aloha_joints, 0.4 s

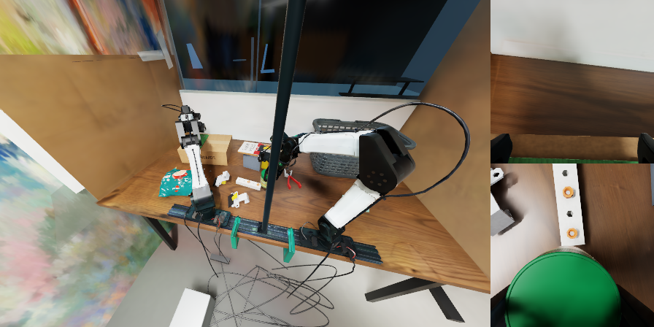R joints 43 85 59 -41 -12 -29, 221 7 138, 15 40 -90, 96 -26 4, 66. L joints 34 147 137 -32 21 16, 589 568 157, 78 10 -62, 12 -99 0, 89. Camera -296 9 621, 76 17 -63, 22 -98 0
[0.585, 2.561, 2.394, -0.558, 0.362, 0.274, 0.81, 0.755, 1.478, 1.037, -0.715, -0.201, -0.498, 0.60]

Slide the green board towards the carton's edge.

[0.585, 2.561, 2.394, -0.558, 0.362, 0.274, 0.82, 0.732, 1.466, 1.097, -0.726, -0.203, -0.484, 0.50]
